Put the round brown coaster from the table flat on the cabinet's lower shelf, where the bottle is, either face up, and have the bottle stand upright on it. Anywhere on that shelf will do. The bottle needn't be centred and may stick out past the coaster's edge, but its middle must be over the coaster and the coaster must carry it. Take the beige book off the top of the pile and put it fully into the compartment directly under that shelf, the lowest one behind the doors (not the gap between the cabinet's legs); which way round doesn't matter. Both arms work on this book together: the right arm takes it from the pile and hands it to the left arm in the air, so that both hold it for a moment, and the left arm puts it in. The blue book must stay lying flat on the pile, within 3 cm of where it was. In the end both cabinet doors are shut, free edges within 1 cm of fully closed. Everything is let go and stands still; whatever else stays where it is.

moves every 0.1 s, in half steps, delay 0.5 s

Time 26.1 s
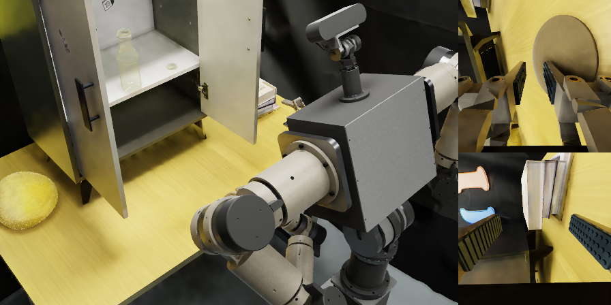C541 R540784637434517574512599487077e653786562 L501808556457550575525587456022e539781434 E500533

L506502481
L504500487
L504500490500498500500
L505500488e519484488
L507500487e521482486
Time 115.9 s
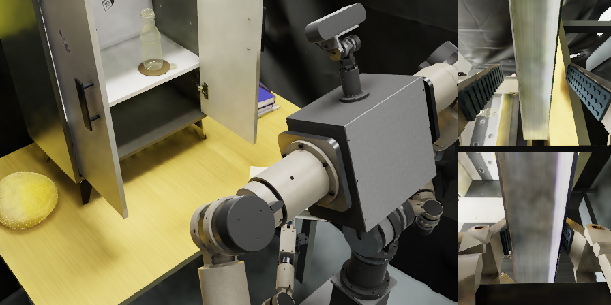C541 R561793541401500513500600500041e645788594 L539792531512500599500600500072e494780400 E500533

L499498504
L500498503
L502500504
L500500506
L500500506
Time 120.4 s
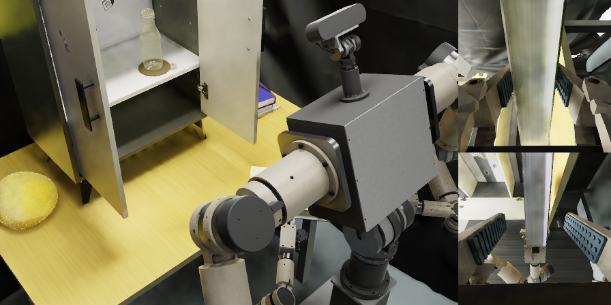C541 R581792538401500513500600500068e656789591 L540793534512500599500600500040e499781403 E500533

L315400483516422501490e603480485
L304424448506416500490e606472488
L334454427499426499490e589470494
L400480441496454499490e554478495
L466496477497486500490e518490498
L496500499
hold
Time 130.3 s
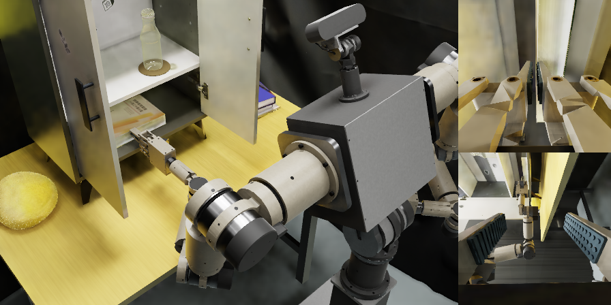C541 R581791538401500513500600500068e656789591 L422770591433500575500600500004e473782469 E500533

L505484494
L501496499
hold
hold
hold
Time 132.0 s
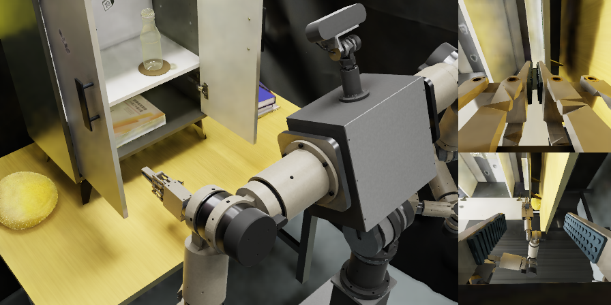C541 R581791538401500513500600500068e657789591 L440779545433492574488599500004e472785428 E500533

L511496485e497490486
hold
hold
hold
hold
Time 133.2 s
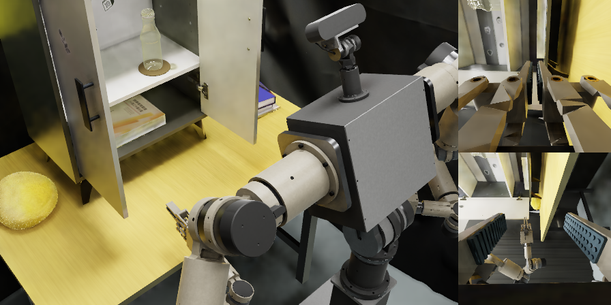C541 R581791538401500513500600500068e656789591 L455778517441492580495600506004e467772400 E500533

L429520454493510502500e421410501
L425508458494512500500e421404512
L424496468494514500500e423400525
L426482481496516502500e431400537
L430468493499518501500e438402549
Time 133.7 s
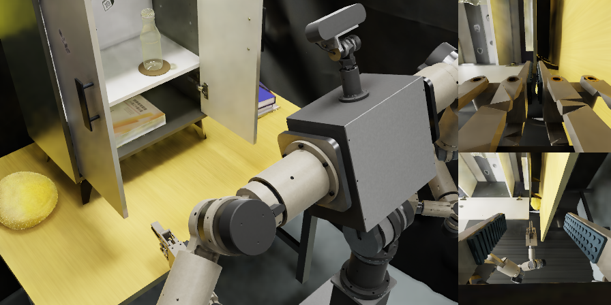C541 R581791538401500513500600500068e656789591 L444787507445497584497600501004e453759397 E500533

L438460505500518500500e447410557
L448454518500518500500e459418560
L457450529503518500500e467428562
L474462531501518499500e476442562
L484468529500516497500e482454552
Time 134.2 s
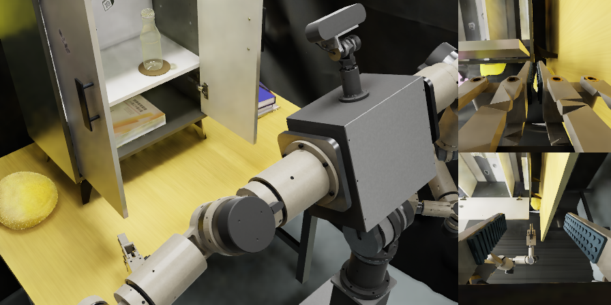C541 R581791538401500513500600500068e656789591 L422785498458501591498600498004e432731404 E500533

L491474524500512497500e489466539
L496484516500506500500e495482523
L497496506e499496507
hold
hold
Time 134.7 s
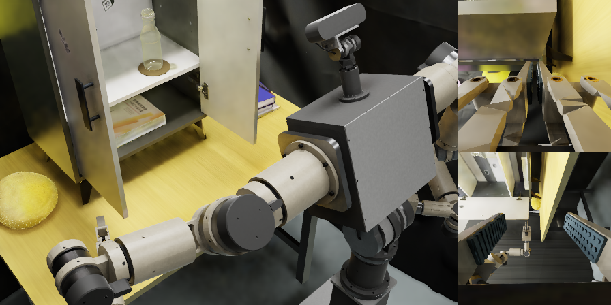C541 R581791538401500513500600500068e656789591 L412774504472500596499600500004e423713418 E500533

hold
hold
R494502503e499500501
R475506512504502498500e496498507
R450512525507504495500e493498513
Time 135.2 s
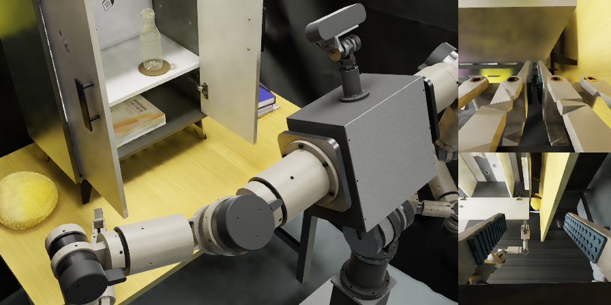C541 R581791538401500513500600500068e656788592 L411771507476500597500600500004e422709423 E500533

R431516540508506494500e490496520
R413514556510508495500e486494525
R400510571508510494500e484492529
R392504585507510493500e483492533
R388494598505510494500e485490537
R392482609503510497500e487488537
R397466615499508499500e487488537
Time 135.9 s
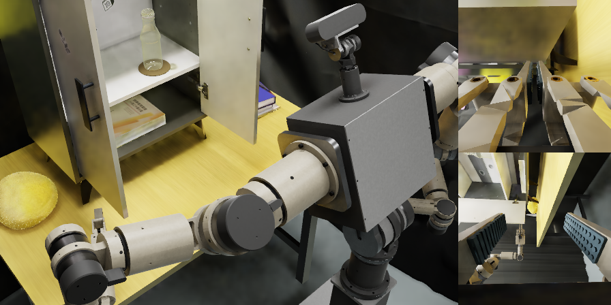C541 R568795545401503516504600505068e654788595 L411771507476500597500600500004e422709423 E500533

R408452619496508502500e490486537
R420442617495506506500e490488534
R431434611493504507500e493488531
R445426601495504509500e493490526
R460428585495502509500e494490522
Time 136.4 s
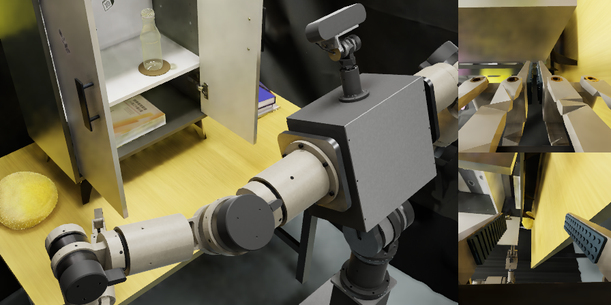C541 R538793570403508524510599508068e650785604 L411771507476500597500600500004e422709423 E500533

R472436569495502509500e495492517
R482450552498502509500e496494513
R490472529e499496507
R498492511e500500503
hold
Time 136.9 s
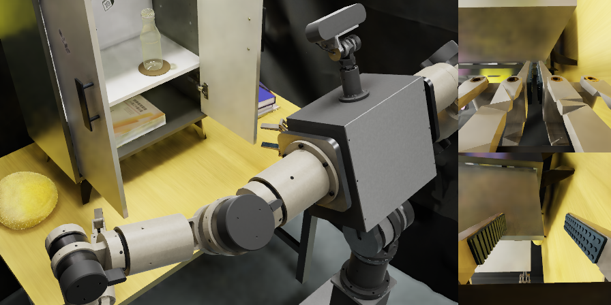C541 R518774601404503527504600502068e648782613 L411771507476500597500600500004e422709423 E500533

hold
hold
hold
R491498492 L507500510
R481498485 L516500518
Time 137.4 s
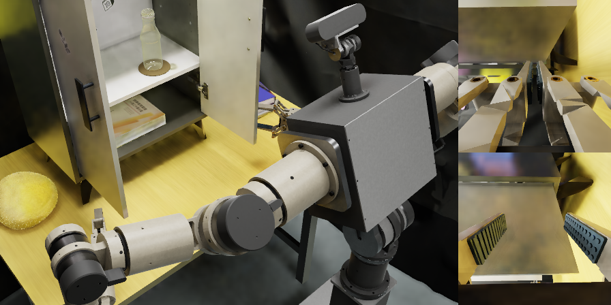C541 R515768609404500528500600500068e647781615 L411771507476500597500600500004e422709423 E500533

R479498484 L518498519
R479498484499502501500 L516498521500498500500
R479498484 L516500521
R481498482 L518500522
R487500488 L512498514501498499500
R487500488 L512498514
R481498485 L516500521
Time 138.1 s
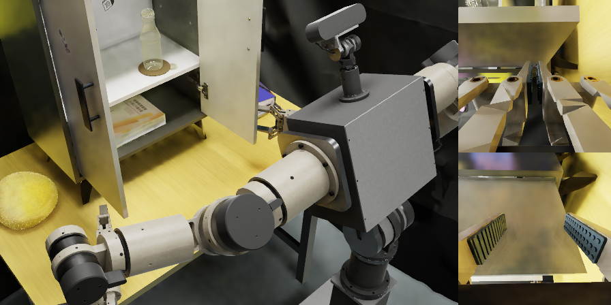C541 R511767606404500529500600500068e643781613 L414771511475500597500600500004e422710422 E500533

R479498484500502500500 L518500519500498500500
R479498484 L518500519
R481498482 L516498521
R481498482 L516498521500498500500
R485498486 L512500514
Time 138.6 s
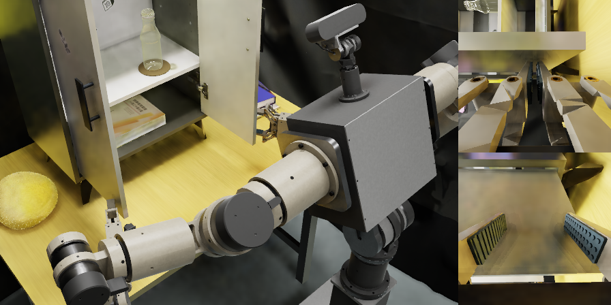C541 R507767602404500529500600500068e638782610 L418771515474500597500600500004e423712421 E500533

R487498491500502500500 L512500511
R483498489 L513500515
R480498490 L512500516499498501500
R480498492 L512500519
R478498494500502500500 L514502521500498500500
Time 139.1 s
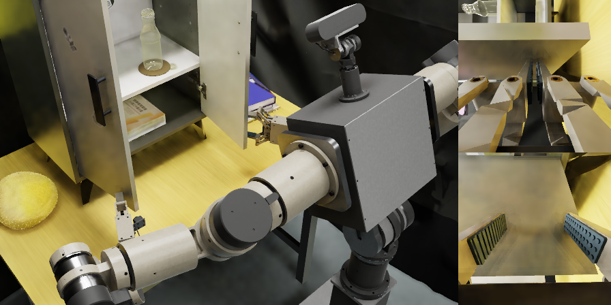C541 R502767598405500530500600500068e632781606 L422771521473500596500600500004e424716418 E500533

R477496495 L515502522
R477496495500502500500 L517502523500498500500
R476498497e481498477 L515500525
R477496495e482498475 L517500523499498499500
R479498497500502500500 L514500521
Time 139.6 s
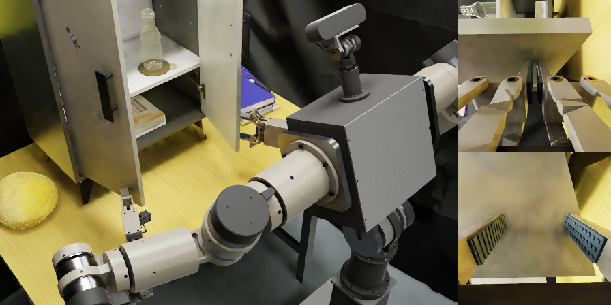C541 R497766596405500531500600500068e626780603 L425771526471500596500600500004e424719421 E500533

R477498498500504500500 L511500521500498500500
R477496501 L511500521
R479496502 L511500521e502512515
R479496505 L508498524500498500500e502512515
R478496507499502501500 L507498525
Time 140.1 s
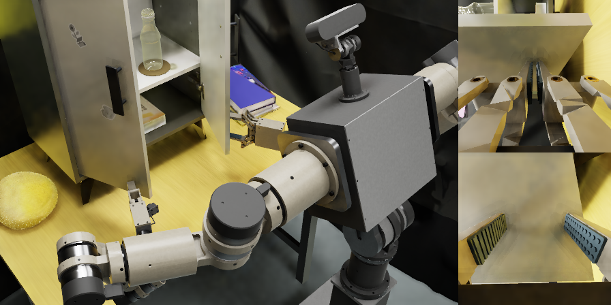C541 R490766595406500533500600500068e621779599 L429771532469500595500600500004e422721430 E500533

R480496506 L508500527500498500500
R479496505500502500500 L508500527
R478496507e482492484 L510500525500498500500
R479496508500502500500 L507498522
R481498509 L507498522500498500500
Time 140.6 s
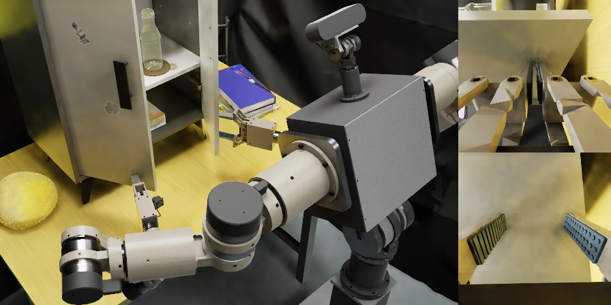C541 R483765596406500535500600500068e615776597 L431770539467500594500600500004e422724438 E500533

R481496509500502500500 L504498522e505512513
R484496512 L505500524e503512508
R485496513499502501500 L500498524500496500500
R485496516 L501498525
R484496515500502500500 L504498528
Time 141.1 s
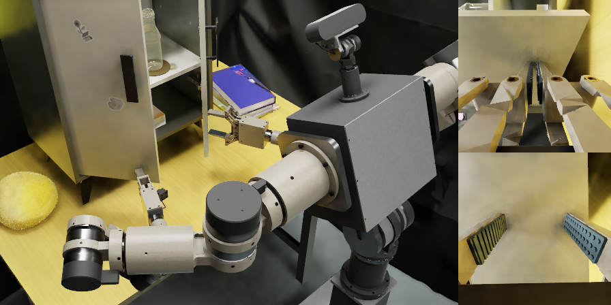C541 R478765598407500536500600500068e610774595 L433770545464500593500600500004e423725446 E500533

R484496515 L501498528500498500500
R485496513 L501498525e505510515
R485498516500502500500 L501498523501498501500e505512510
R485496516 L498498523
R484496515500504500500 L500498524500498500500
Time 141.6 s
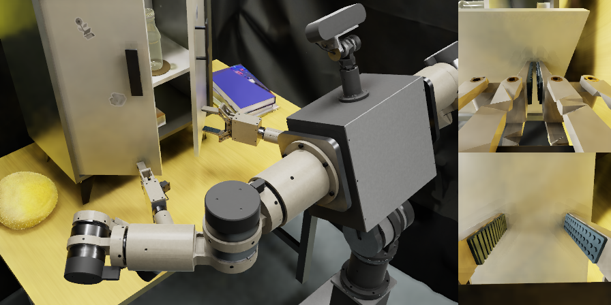C541 R474764601407500538500600500068e607771595 L433770551462500593500600500004e424727451 E500533

R485496516e487490488 L498498520
R490496507 L499498513
R495498506 L498498511
R495498506 L495498514500498500500e503508500
R495498506 L496498516e504512498
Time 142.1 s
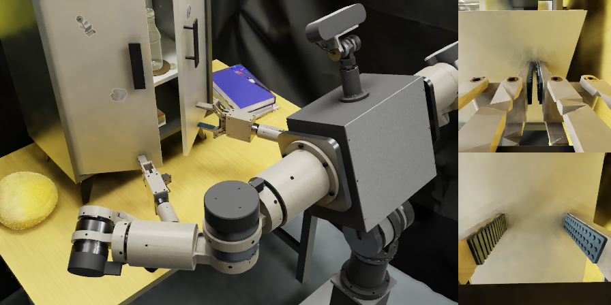C541 R469764606408501540501600500068e603768595 L433770559460500592500600500004e425728457 E500533

R495498506500502500500 L496500513
R496498504 L498498511499498501500
R496498504 L498498511
R496498504 L499498510
R496498502 L499498510
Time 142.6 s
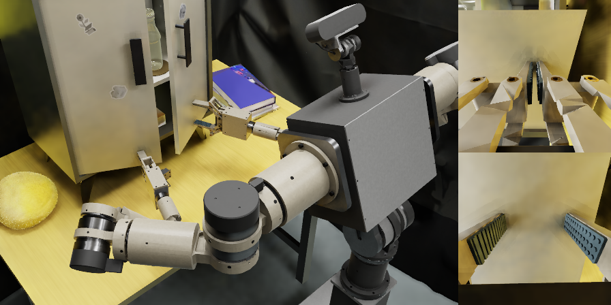C541 R467763608409500541501600500068e601766594 L432769563459500591500600500004e426728459 E500533

R497498503 L498498509e503510497
R497498503 L499498507e503512494
R497498503499502501500 L499500504500498500500
R497498503 L499500504
L500498506
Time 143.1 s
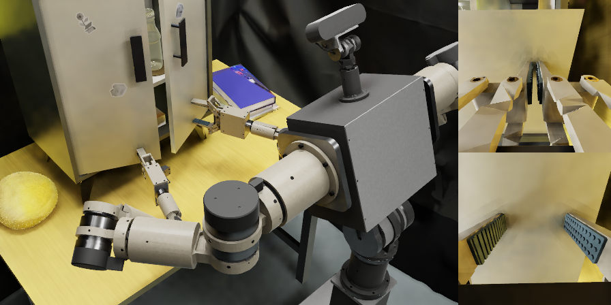C541 R466763609409501541501600500068e600765594 L431769565458500591500600500004e426729461 E500533

R499498501 L500498506
R497498500 L499498504
R497498500 L499498504
R499498501 L499500504
R497498503 L499500504e503512497
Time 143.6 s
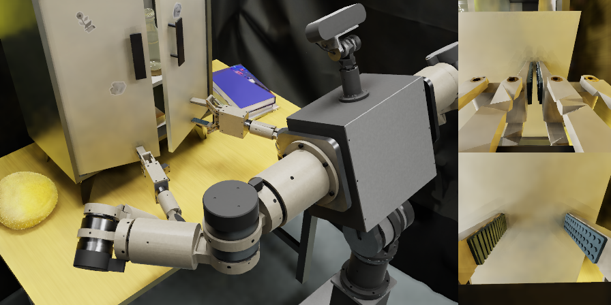C541 R465763610409500542500600499068e599765594 L430769567457500590500600500004e427730461 E500533

L500498506e503512494
R499500501 L499498504500498500500
L499500504
R499498501 L500500506
R497498503 L499498504
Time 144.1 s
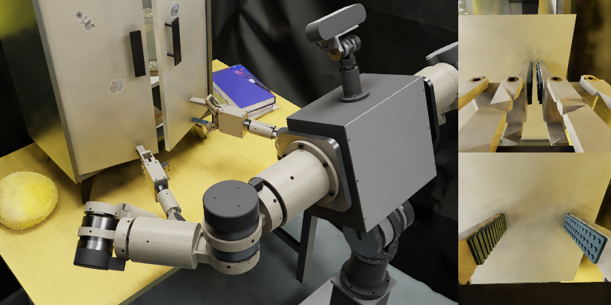C541 R464763610409500542500600500068e599764594 L430769569458500591500600500004e427730462 E500533

hold
hold
hold
hold
hold
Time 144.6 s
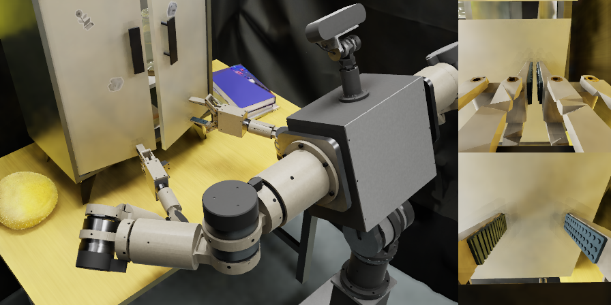C541 R464763611409500542500600500068e598764594 L430769570457500590500600500004e427731462 E500533

hold
hold
hold
R510498495 L505500491500500500524
R517498491 L509500484500500500524
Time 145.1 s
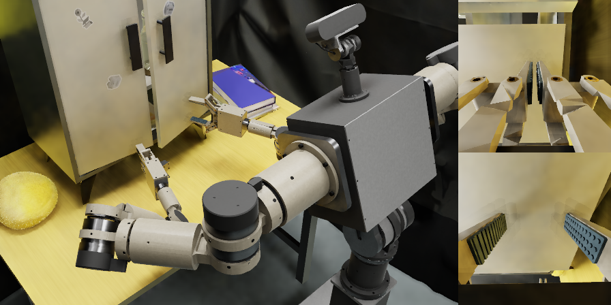C541 R464763611409500542500600499068e598764594 L430769570457500590500600500004e427731462 E500533

R518502492 L508500483500500500516
R517502494 L506500484
R514502494 L506502484
R513500495 L507500487
R511500497 L505500491
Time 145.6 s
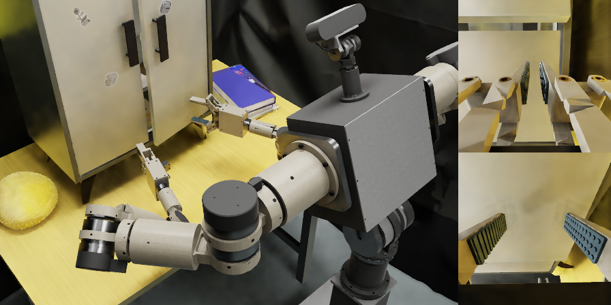C541 R466762610409500542500600499068e600765594 L431769568457500590500600500026e427731461 E500533

R508500497 L504500490500500500525e502516483
R508500497 L504500490500500500525e502518480
R510500495 L504502490500498500516
R508502497 L505500491
R507502498 L504500493
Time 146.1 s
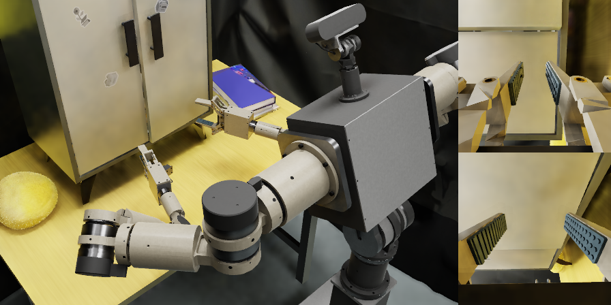C541 R469762608409500542500600499068e603768594 L432769565457500590500600500028e427732458 E500533

R507500498 L503500494
R507500498 L503500494
R507500498 L503500494e502512483
R504500498 L503500494e502514480
R504500498 L503502494
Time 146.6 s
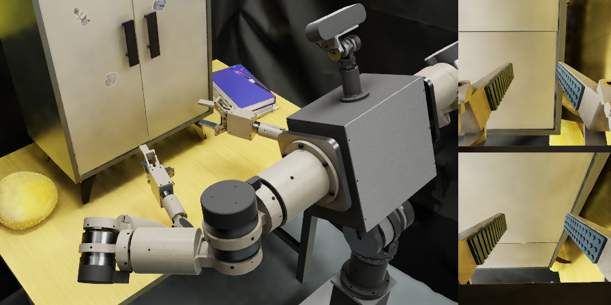C541 R472763607409500542500600499068e604770594 L434769562456500590500600500052e427735455 E500533

R504500498 L501502496
R504500498 L501500496
R506500500 L501500496
R506500500 L501500496
R504500498 L504500496e502512483
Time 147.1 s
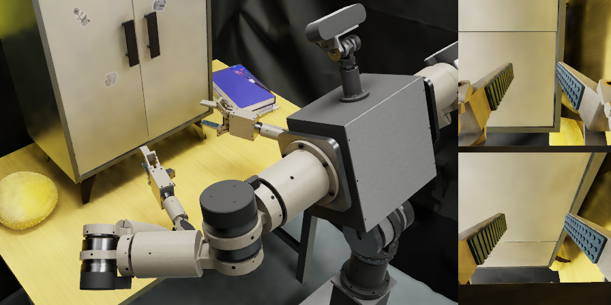C541 R473763606409500542500600499068e606771594 L434769561456500590500600500052e427737453 E500533

R504500498 L504500496e503514481
R504500498 L500500494
R503500500 L501500496
R503500500 L503500497
hold
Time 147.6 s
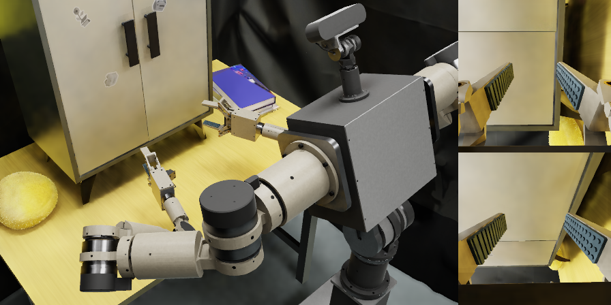C541 R474763606409500542500600499068e607771594 L435769560456500590500600500052e427737452 E500533

Le501506490
Le501506490
hold
hold
hold
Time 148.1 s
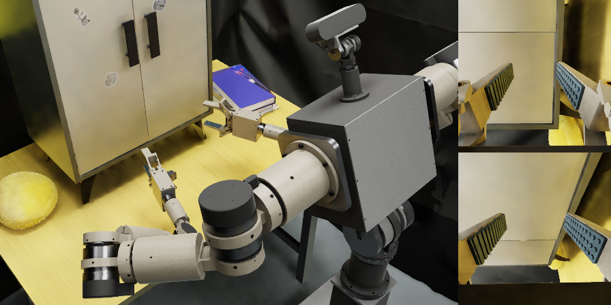C541 R475763605409500542500600499068e607772594 L435769559456500590500600500052e428739450 E500533

hold
hold
hold
hold
hold
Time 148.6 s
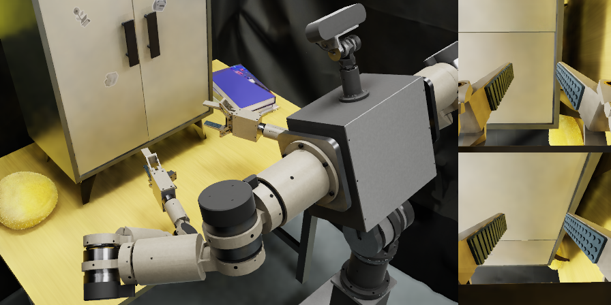C541 R475763605409500542500600499068e607772594 L435769559456500590500600500052e428740449 E500533

hold
hold
hold
hold
hold
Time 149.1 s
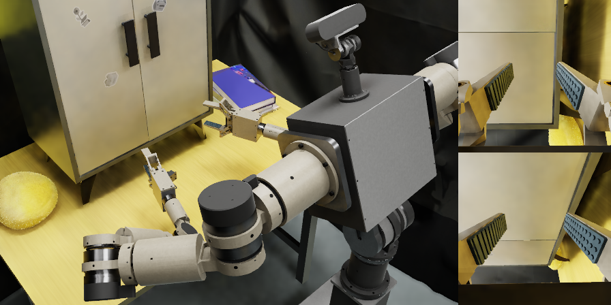C541 R475763605409500542500600499068e607772594 L435769559456500590500600500052e428740449 E500533

hold
hold
hold
hold
